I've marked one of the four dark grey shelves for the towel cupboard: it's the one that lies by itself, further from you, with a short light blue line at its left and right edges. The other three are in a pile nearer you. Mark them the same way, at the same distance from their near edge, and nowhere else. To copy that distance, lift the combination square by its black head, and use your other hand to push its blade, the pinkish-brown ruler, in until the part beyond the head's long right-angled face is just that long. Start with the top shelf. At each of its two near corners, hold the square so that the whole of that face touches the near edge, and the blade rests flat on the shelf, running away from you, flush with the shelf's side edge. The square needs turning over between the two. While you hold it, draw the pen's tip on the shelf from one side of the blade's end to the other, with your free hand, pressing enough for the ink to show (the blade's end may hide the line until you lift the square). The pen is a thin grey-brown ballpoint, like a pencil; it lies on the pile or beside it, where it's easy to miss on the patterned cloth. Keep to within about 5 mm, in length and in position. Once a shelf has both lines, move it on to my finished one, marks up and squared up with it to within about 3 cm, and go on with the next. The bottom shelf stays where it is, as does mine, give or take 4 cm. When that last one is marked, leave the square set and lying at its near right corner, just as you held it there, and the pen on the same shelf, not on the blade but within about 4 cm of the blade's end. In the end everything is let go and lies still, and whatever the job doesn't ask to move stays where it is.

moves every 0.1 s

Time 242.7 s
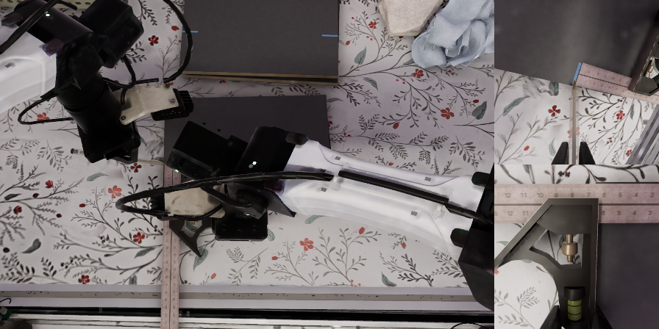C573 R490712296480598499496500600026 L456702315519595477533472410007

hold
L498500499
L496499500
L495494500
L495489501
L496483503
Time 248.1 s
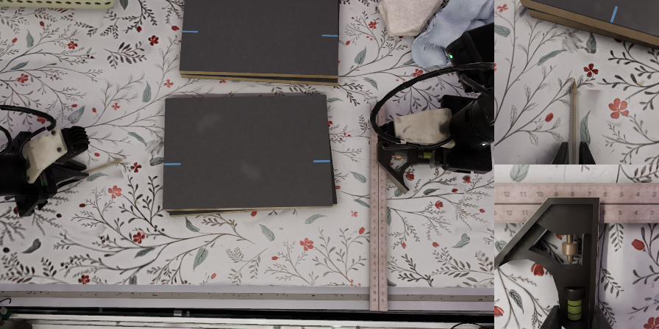C573 R564716321481598501503500600026 L437717314566571524536498407007

R493497495500496503490 L510496504504503495494
R494497496500496503490 L509496504503503496494
R495497496500497503490 L508496504503502496494
R495497496500497503490 L506496504503502497494
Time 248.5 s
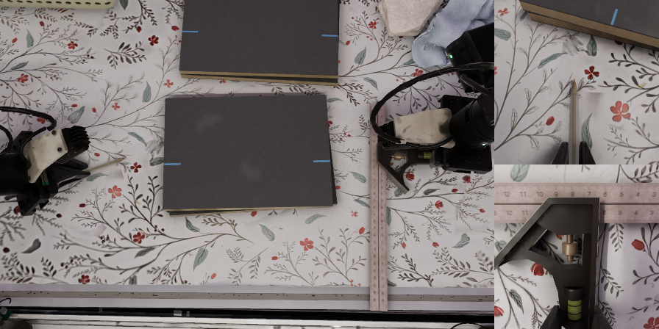C573 R564716321481598501503500600026 L437717314567570525536499407007

R495497496500497503490 L505496503502502497494
R495497496500497503490 L505496503502502498494
R495497496500497503520 L505496503502502498515
R495497496500497503520 L505496503502502498515
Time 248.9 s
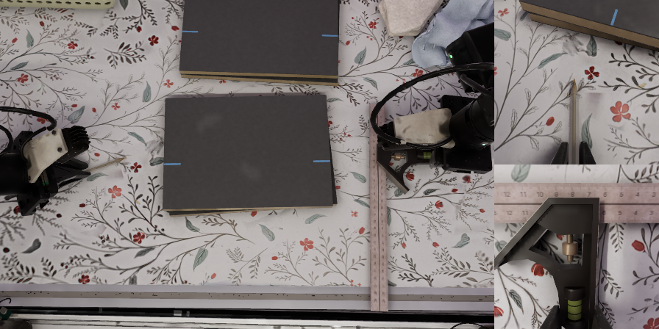C573 R564716320480598500502500600035 L437717314567570525536498407013

R495497496500497503519 L505496503502502498513
R497495499 L504496504503501498500
R498495500 L504496504503501498500
R499495501 L504496504503501498500
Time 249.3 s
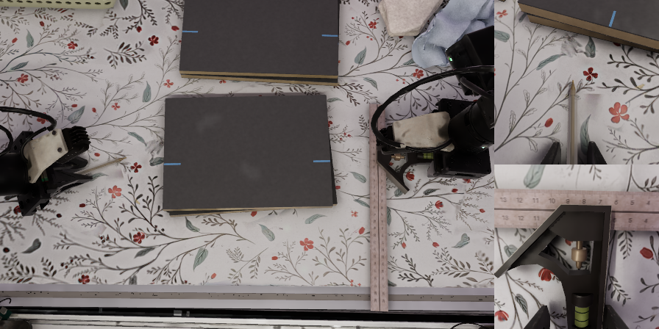C573 R563716319478598499500501600045 L437717314568569524536498407020

R500495501 L504496504502501499500
R500483501 L504487503
R500470501 L504478503
R497458501501502500500 L506467503
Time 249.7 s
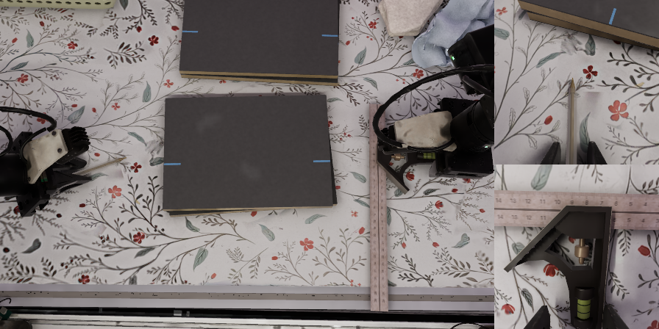C573 R563713319478598499499501600045 L437717313566571524536498407020

R494451503501503501500 L509457504501500497500
R488461502498510504495 L516455510500496494500
R485475500494518506495 L520458513497491492500
R482487500492524509500 L523468513493486491519
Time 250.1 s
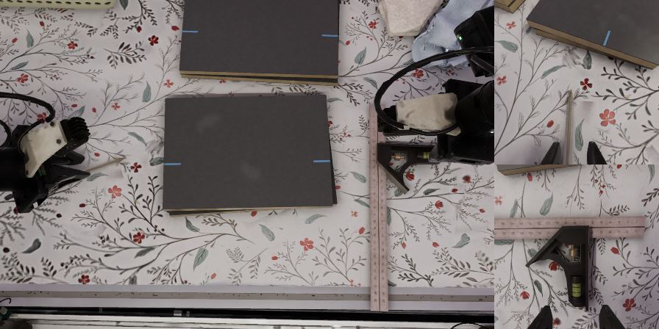C573 R560702320474597501506500600040 L439710313565572524540495409024

R479492502492527510500 L524473514492483491519
R476492506493529511500 L525473518492481490512
R475492509495530512500 L526469523494480489500
R474493511495530513500 L527466527496479489500
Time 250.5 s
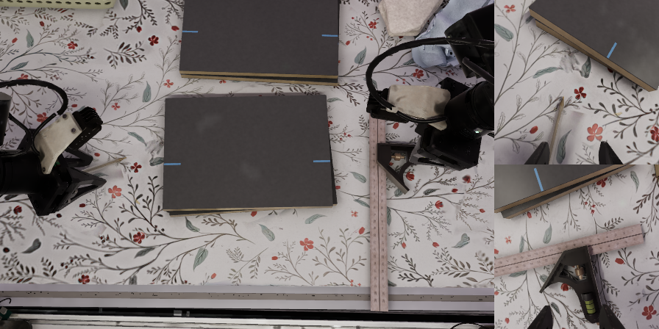C573 R554701319467594501529509595040 L443710312561576523555481419039

R474494511495531513500 L528465528497479488500
R475495510495530513500 L529466527497479488500
R474494510495530513500 L529467527496479488500
R475493511496531514500 L529467527496480488500
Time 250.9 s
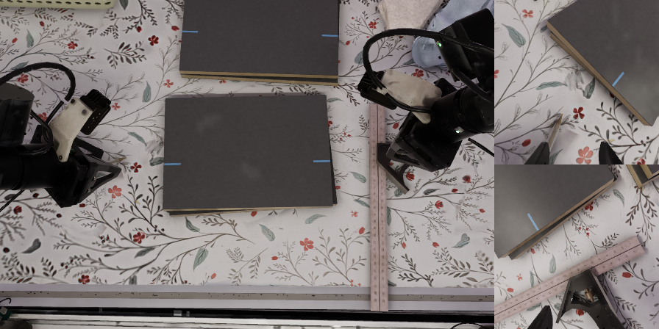C573 R547701320458591505551518584040 L448708315558577528569473433039

R475492512496531514500 L529467527496480487500
R475492513496531514500 L529468525495480487500
R474492515496531514500 L530469524495480487500
R474492516497531514500 L531468524495480487500
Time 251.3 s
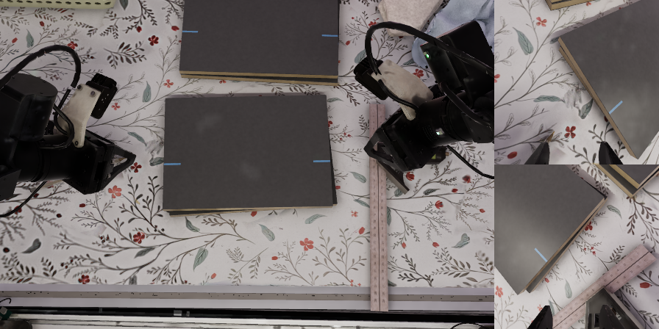C573 R540701321452587512568529567040 L453707318554578531579464451039

R475492516497531514500 L531469523495480488500
R476490517497532514500 L530469522494479488500
R477489519498532513500 L530470520494479488500
R477490520498533513500 L529474518493480488500
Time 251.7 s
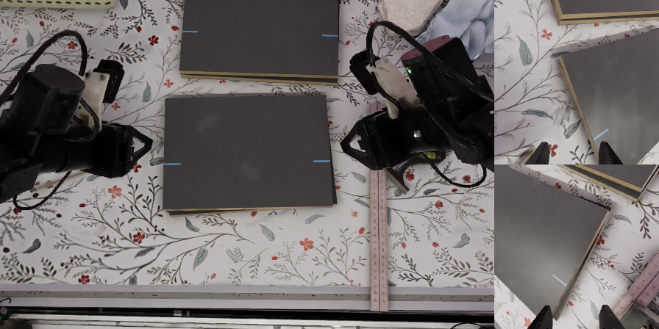C573 R532700321447583519579540547040 L459704321551579534586458470039

R478491520499533513500 L529478516492481488500
R481497519499529512500 L526484514495485489500
R486501518500525510500 L523487511498490490500
R489504518501520508500 L520487510501494491500
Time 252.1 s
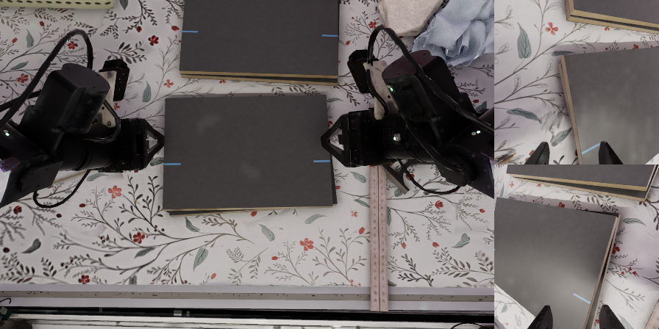C573 R526700322444578527582549527040 L462707321547582533588455487039

R493505516502515505500 L519482511503497490500
R496508514502511503500 L519480512505499490500
R498510512503508501500 L520480512506500490500
R499512511503506500500 L520482511506501491500
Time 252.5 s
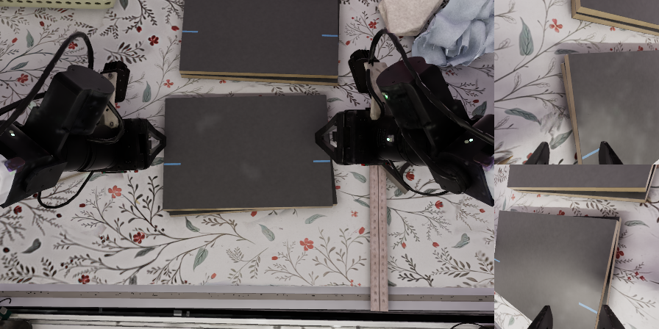C573 R525701323443577531582552522040 L463708322547582533588454490039

R499513510503505500500 L520485510506501491500
R499514510503505500500 L519486508506502491500
R499511510503505500500 L518485508506502491500
R499508510503504500500 L516483507506502492500
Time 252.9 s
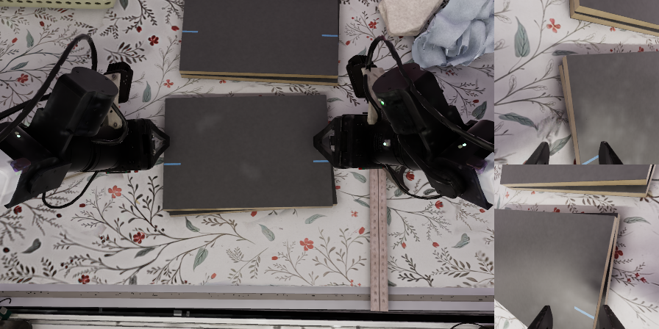C573 R524704322443577531583552521040 L463709322547581534588453490039

R499505510503504500500 L516483507505502492500
R500504510503504500500 L516482507505502492500
R500504510502504500500 L516482507505502492500
R501505509502504499500 L516482507505502492500
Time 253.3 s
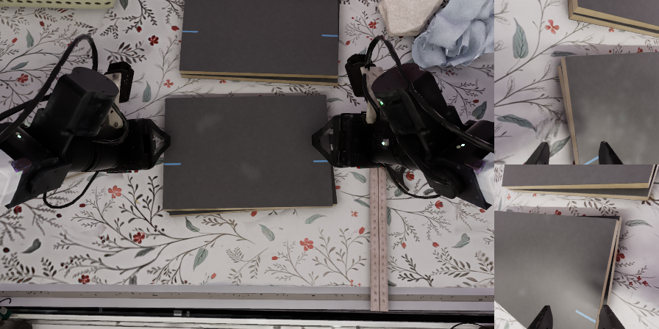C573 R524704323443576532582553521040 L464709323548581535587453489039

R501504508502504499500 L514483507505501492500
R501502506502503499500 L511485505504501494500
R501499504 L508488504503501495500
L506491502501501497500
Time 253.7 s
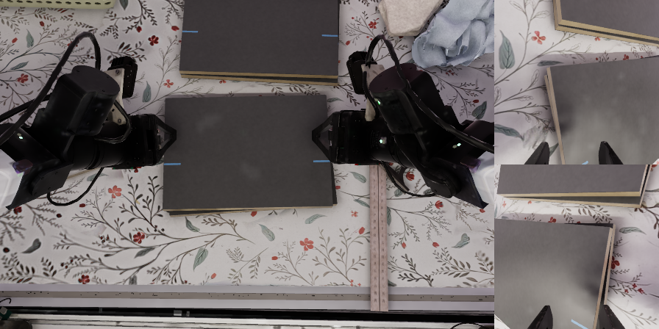C573 R524705325445576535583552520040 L466707324551577537585450487039

L504492501
L502493501
L502494501
L501495501
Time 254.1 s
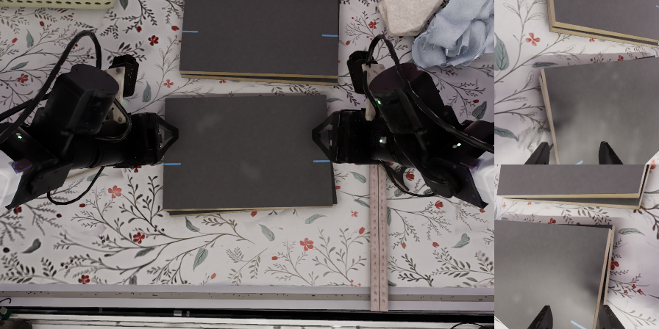C573 R524705325445576535584551520040 L467706324553576537584448487039

L500497501
hold
L499501499
L498502498
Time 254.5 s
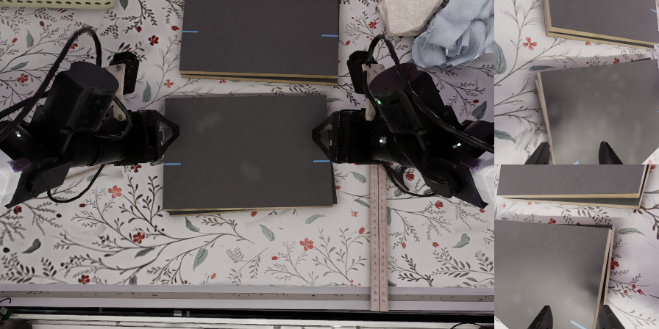C573 R524705325445576535584551520040 L468705324553576537584448486039

L498503499
L499502499
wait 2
R500504498498500500500 L499505498
R499508497497500499500 L500508497499500501500
R499508497 L500508497
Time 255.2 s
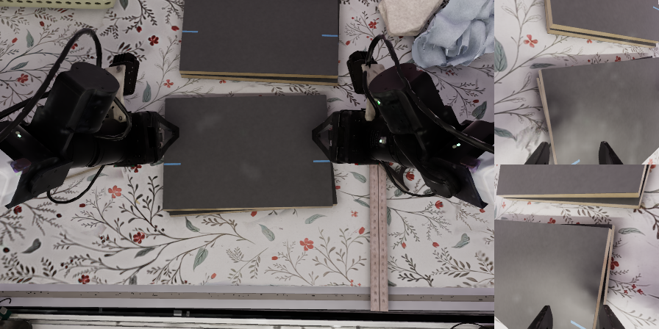C573 R524706325445576535584551519040 L468705324553576537584448486039

R499510496497499499500 L499511496498500502500
R500510496497499499500 L498513496498500503500
R500509496497499499500 L498515496497500503500
R500511496497499498500 L498518495497500503500
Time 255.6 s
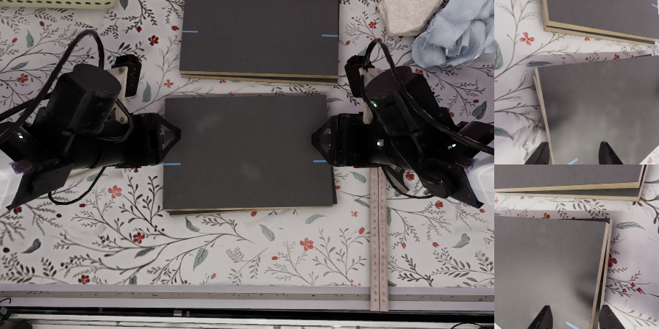C573 R524708324446578533584550519040 L468705323553577536584448486039

R500511496497499498500 L497520494496500504500
R499511496497499498500 L497521494496500504500
R500508497 L497518495496500504500
R500505498 L496516496497500503500
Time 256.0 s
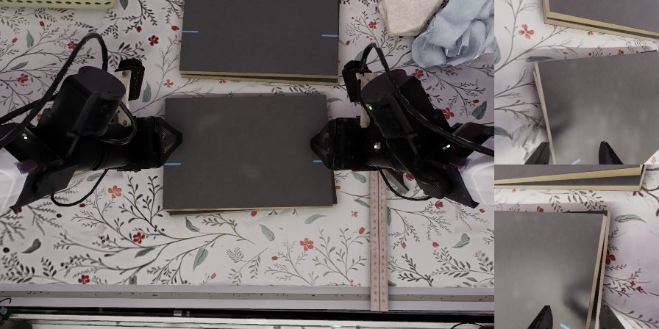C573 R524710323447579531585549518040 L468707323552578535585449486039

R500502499 L496514497497500503500
R500502499 L496514497498500503500
R500502499 L496514497498499503500
L496514497497499503500
L496512498498499502500
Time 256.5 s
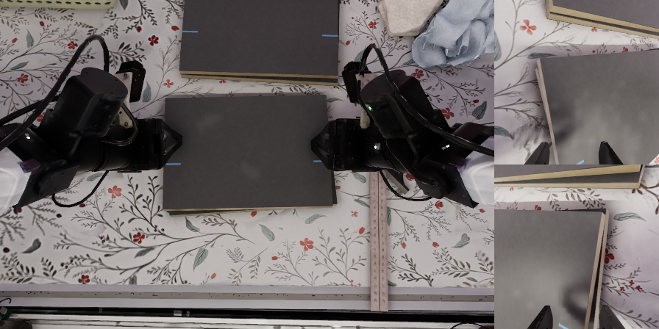C573 R525711323448579531585549518040 L468709322551579533586450487039

L497508498
L497504499
L498503499
R499498501 L499502500
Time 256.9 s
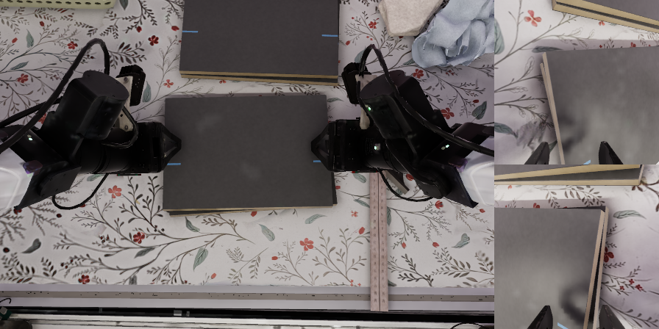C573 R525711323448580530585549518040 L468711321551580532586451487039

hold
hold
R499498501
R499498501
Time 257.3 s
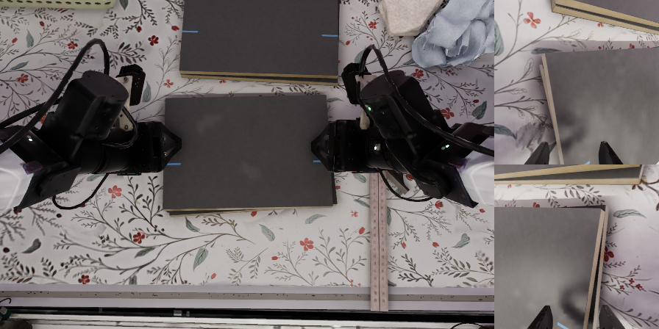C573 R525711323448580530585549518040 L468710322551579533586450487039

R499498501
R499498501
R499498501
R499498501
R499498501
R499498501
R499499501
R499498501
R499499501
R499499501
R497499499 L501500497500501500500
R495499498501499501500 L503500495500502500500
R494499496501498501500 L505500493500503501500
R493499496 L507499493500503500500
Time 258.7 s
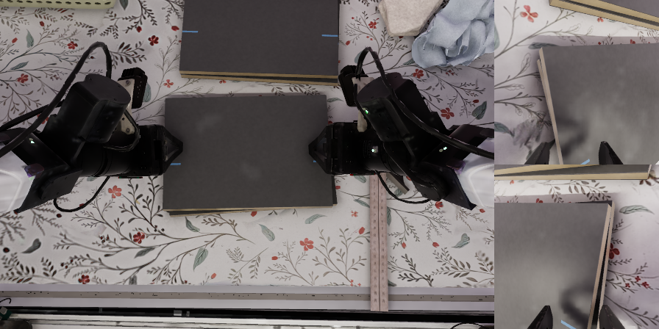C573 R524711322447580529585549519040 L468711320551580532586450486039

R493499496501498501500 L507498493500503500500
R493499495501498500500 L507498494500503500500
R495499497 L505498496
R497499499 L503498498
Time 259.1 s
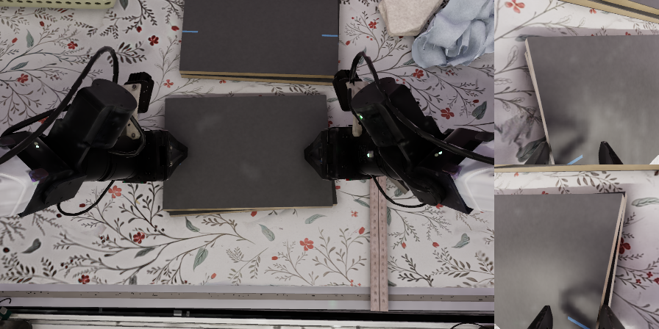C573 R522711320447580529585549521040 L470711319551580531586451484039

R498499501 L502498499
R498499501 L502498499
R498499501 L502498499
R498499500 L502498499
R498499501 L501498499
R498499501 L501498499
R498499501 L501498499
R498499501 L501498499
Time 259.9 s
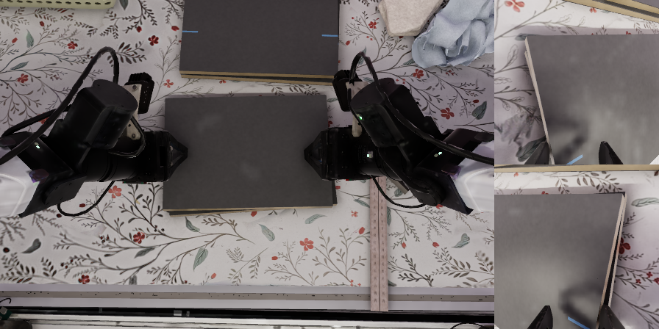C573 R522711320447580529585548521040 L470711319551580531586451484039

R498499501 L501498500
R499499501 L501498500
L502498501
L502497501
L502497501
L502497501
L502497501
L502497501
L502497501
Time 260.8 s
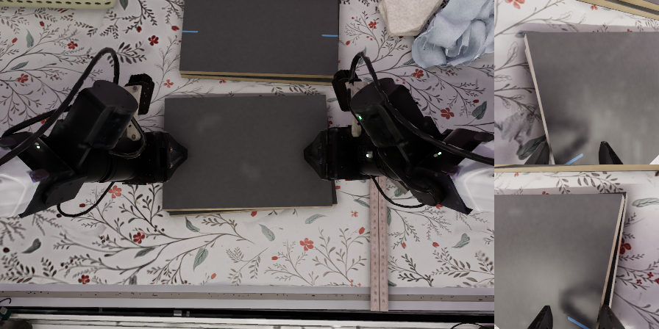C573 R522711320447580529585548521040 L470711318551580531586451484039

L502498502
L502498501
L502498501
L501498502
L501498501
L501498502
R493494501501498503500 L507493502501502497500
R488490500502497506500 L513488501502503494500
R483486500502495508500 L518484502503504492500
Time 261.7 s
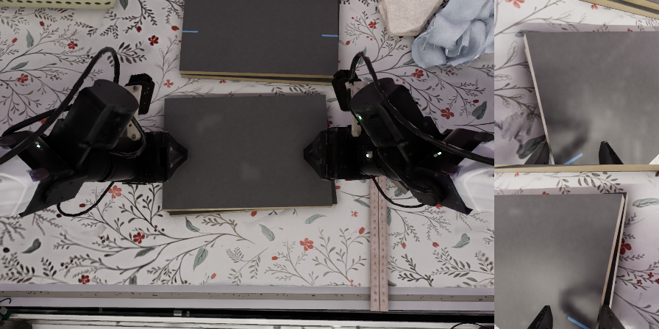C573 R522711320447580529585548521040 L470711318551581530586452485039

R478481500503494510500 L523479502504506489500
R476475500503494511500 L525473503505506488500
R474469500504493512500 L527466503505506487500
R474460501504493513500 L527458503506506487500
R474452501505493513500 L527449503506506486500
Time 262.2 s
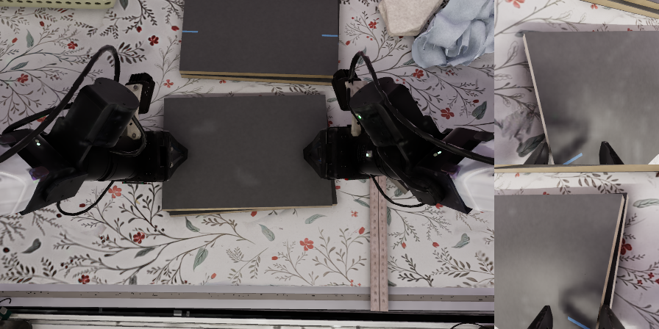C573 R522711320447580529585548521040 L470710318550581530586452485040

R474444502505493513500 L527442505507506486500
R475437503506493514500 L527437507508506485500
R477437510506494514500 L528442516508506485500
R478440517507494514500 L528448524508507485500
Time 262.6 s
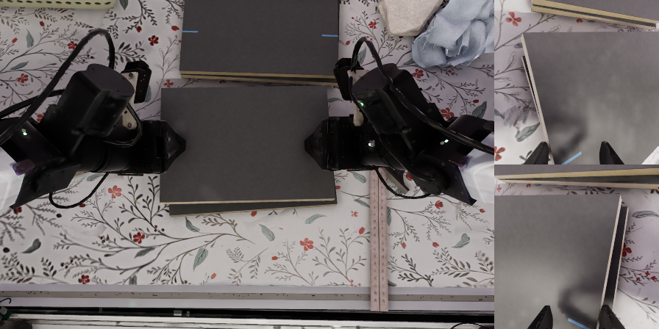C573 R522704322448580529585548520040 L470701320551581530586452485040

R479449529507494514500 L529457537507508486500
R480457535506493513500 L531466545507509487500
R479466526505492512500 L530477534505510488500
R478476525503490511500 L530484531504511489500
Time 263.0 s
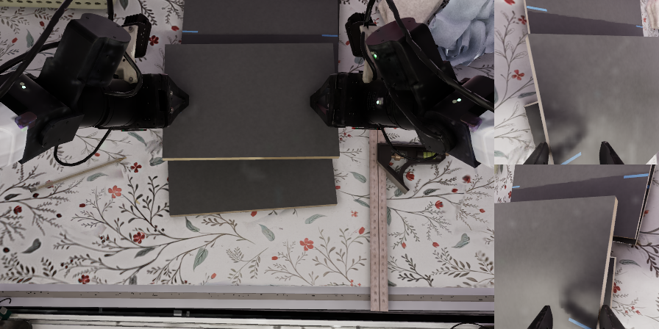C573 R523698335447577535585550518040 L471696333551579534586451484040

R478481523502489510500 L529484530503513490500
R478480521502489510500 L530481528503512489500
R478478526503490510500 L531479534504512488500
R478478526502490510500 L530480533504513489500
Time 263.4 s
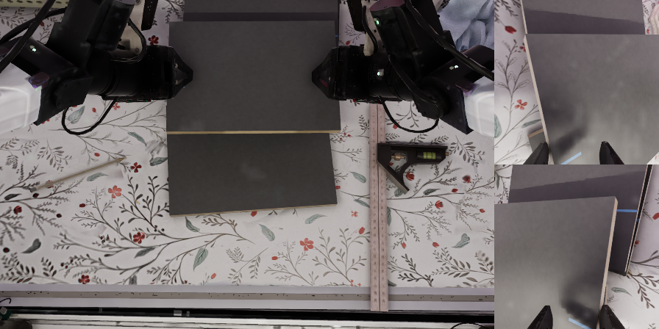C573 R524698345448577536585550517040 L472697344551579533586452483040

R478479520502490509500 L530482527503513489500
R478480523502490509500 L531483530503513489500
R478480523501489509500 L531484528502513489500
R477480518501489509500 L531484523502512489500
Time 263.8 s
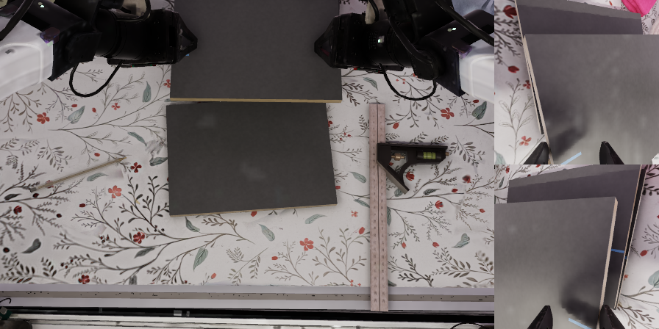C573 R525698357449577538586549515040 L473696356552579533586452481040

R477481518501489510500 L531485523502513489500
R477482512501489509500 L531486518501513489500
R476482512500489509500 L530487518501513490500
R475482507501489509500 L529487511501512489500
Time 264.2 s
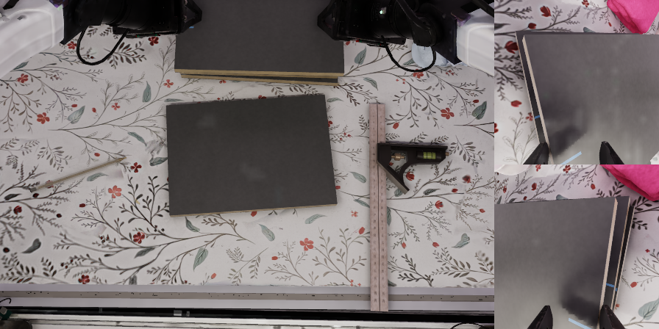C573 R526697366449577539586549515040 L475696366553579532585452479040

R474485501500488509500 L529490505501512490500
R474487497500488509500 L529492501500512490500
R474488498500489509500 L529494502501511490500
R474488497501489510500 L529494501501511489500
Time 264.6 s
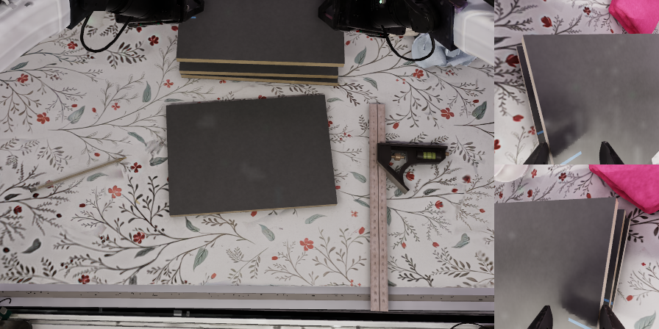C573 R527699370450578538586549514040 L475697370553579531585452478040

R473486494501489510500 L528492497501511489500
R472485493501489510500 L528492496501511489500
R472485494502489510500 L527492496502510489500
R472487494502489510500 L527493496502510489500
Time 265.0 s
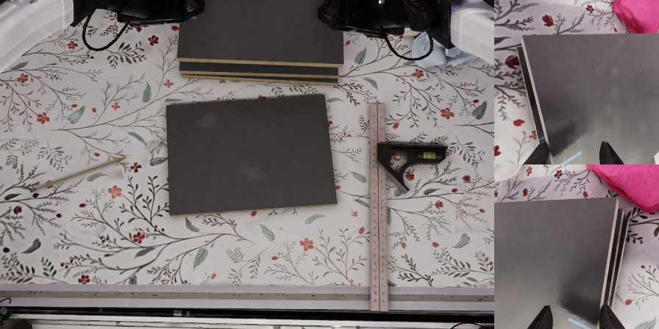C573 R527701370450578537586549514040 L475699371553580530585452478040

R472488494502489510500 L528495496502510489500
R472486494503489510500 L528493496502510489500
R472482495504489510500 L528491496503510488500
R472479495504489510500 L528487497503510488500
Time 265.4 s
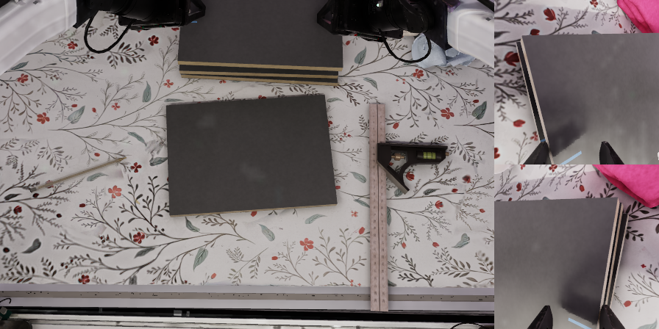C573 R527703370450579535586549513040 L475701370552580528585452478040

R473478495505490511500 L528486497504509488500
R473478495504490511500 L528486497504509488500
R472478495504490511500 L528486497504509488500
R472478494504490510500 L528486497503509488500
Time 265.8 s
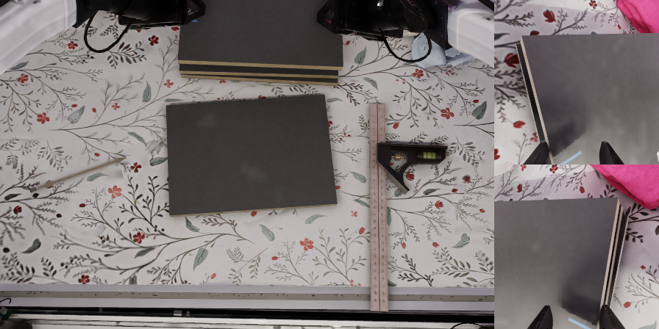C573 R527703370450579536586549513040 L475701371553580529585452478040

R472478494504490510500 L528486496503509488500
R472478494504490510500 L528486496503509489500
R471481492504489510500 L528490496503509488500
R469483489504489510500 L528494495503509488500
R468486488504489510500 L529498494503510488500
R468489486504489510500 L529501493503510488500
R469493485503489510500 L529506491502510489500
R469496484503489510500 L530508489502510489500
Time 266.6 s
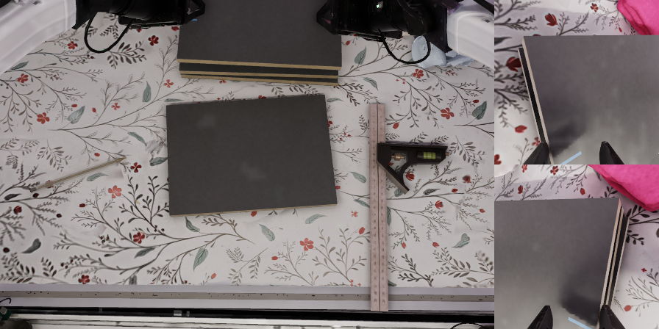C573 R527704370449578537586549514040 L475702372553579530585452478040

R469495484502489509500 L530508489502510489500
R469495485502489509500 L529508489502510489500
R468494485502489509500 L529505489501510489500
R469496485502489509500 L529505490501510489500
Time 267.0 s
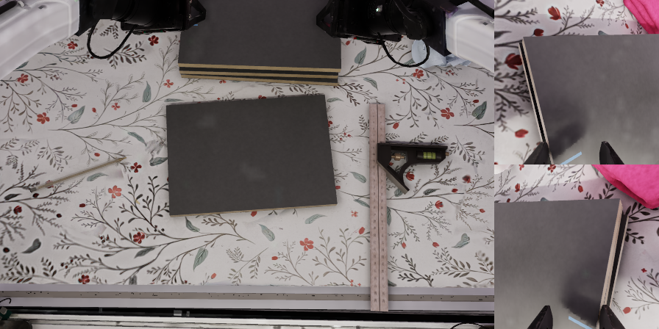C573 R527706370449578537586550514040 L475706372553579530585452478040

R469497485502489509500 L530505490502510489500
R469497485502489509500 L529503490502510489500
R469495485502489509500 L529502489502510489500
R469493485502489509500 L529500489502510490500
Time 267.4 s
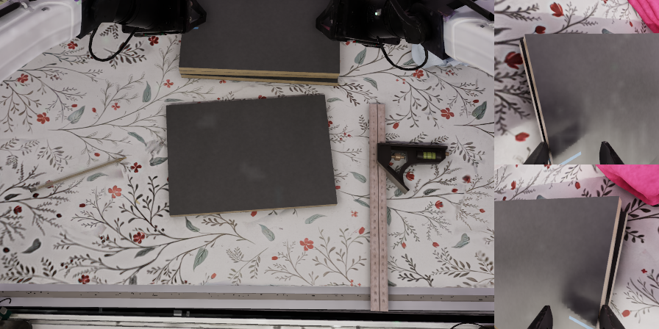C573 R527708370449578537586550514040 L475708372553579530585451478040

R469491486502489509500 L529498489502510490500
R469490486502489509500 L529498489502510490500
R469491485502489509500 L529498489502510490500
R469490485502489509500 L529498489502510490500
R469491485502489509500 L529498489502510490500
R469491485502489509500 L529498489502510490500
R478492489501491507500 L522498493501508492500
R486494493499493505500 L515498496500506494500
R493495496498495503500 L508497499499504496500
R500496498497496501500 L502497501498502498500
R505496499496497500500 L497495503497502499500
R511495499496498498500 L492494504497501500500
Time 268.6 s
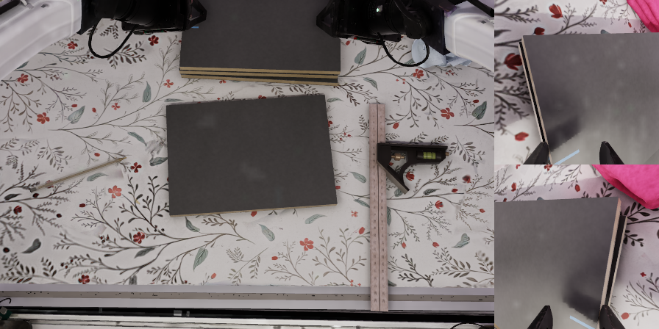C573 R527707371448577536585550515040 L475706372554579529584451478040

R514494496496498498500 L487494503
R518494494496499498500 L484498499
R518487490495499497500 L480497496496500503500
R519476490496500496500 L480487497496499503500
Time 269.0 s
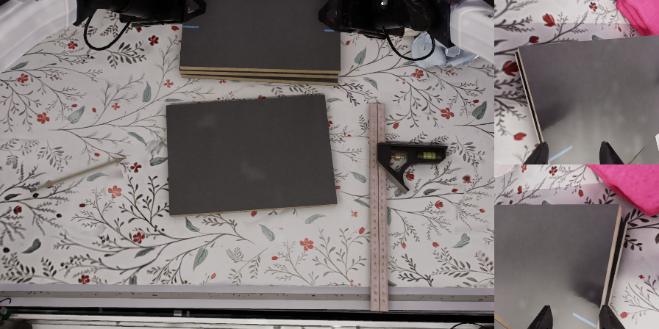C573 R528705372447577534584551515040 L475703373555579528583450476040

R518465488497498496500 L482476496498499502500
R516456486499496496500 L485466496
R519459478501490494500 L483467491501502501500
R523467472502486492500 L481468489503503502500
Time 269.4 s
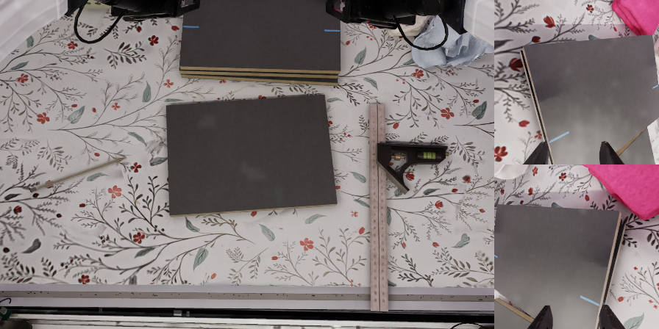C573 R530697371447578533585550520040 L473697372555579527583450476040

R526481464502481489512 L477477483505506502489
R527493459501477487512 L474488477507508503489
R528503453501475486508 L470502466508511504493
R529509449500474485500 L469508463511514504500
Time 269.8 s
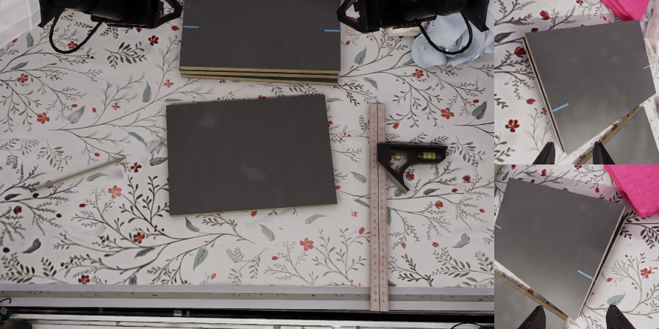C573 R534693365447580528582541539052 L468693364556579526582454466029

R525508457499480488500 L476505475510511502500
R524504459500480489500 L477501477513512502500
R524503459500478489500 L477500477515513501500
R522503463499483490500 L479503478512511501500
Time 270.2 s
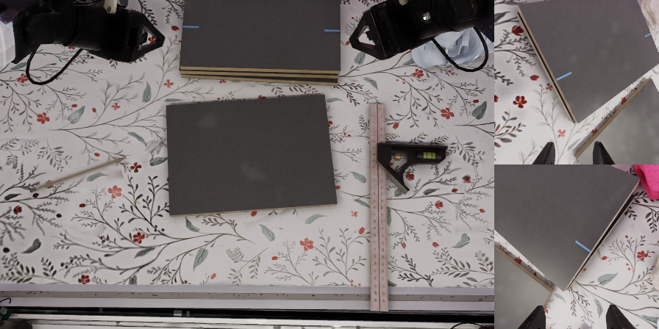C573 R538695357449583522577532556052 L462695354557578527578459452029

R524503460499481489500 L477503475512512502500
R525504457499479489500 L477503475515514501500
R524504461498483490500 L480506477511511502500
R525504459499482489500 L478506472511512502500
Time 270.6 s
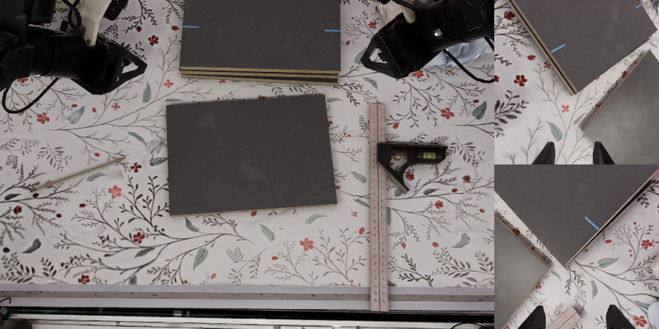C573 R541695352452586517568524569052 L457696347560575528572466440029

R526504457499480488500 L478505472514514502500
R524505460498484489500 L480507475510511502500
R526505459499482488500 L477508471511512502500
R527506457500480487500 L478507471513514502500
